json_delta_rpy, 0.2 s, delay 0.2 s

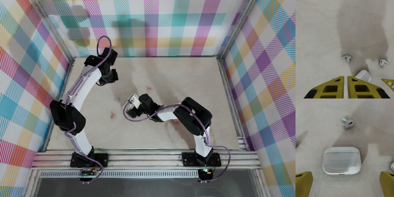R 313 84 45, 45 70 -55, 84 -54 0, 75. L 391 195 210, 36 9 -93, 22 -97 -1, 3. Camera -150 -24 942, 50 1 -87, 0 -100 -1

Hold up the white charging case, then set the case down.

{"right": {"position": {"x": 4.0, "y": 10.4, "z": -5.7}, "grip": 0.82}}
